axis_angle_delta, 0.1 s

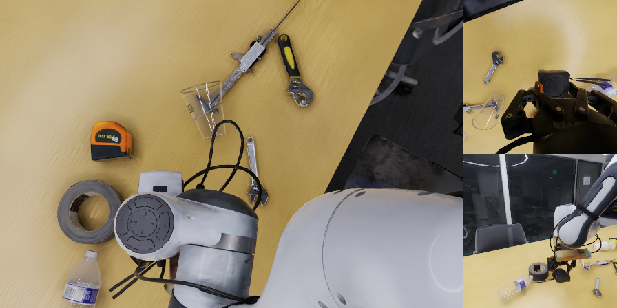R 455 150 102, 1 1 -100, 23 97 2, 71. Camera 346 121 1000, 10 -17 -98, -85 -52 0

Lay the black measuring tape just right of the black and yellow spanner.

position: -1.2 -2.2 2.0; rotation: -0.84 0.51 0.17 1.0; gripper: 3.2
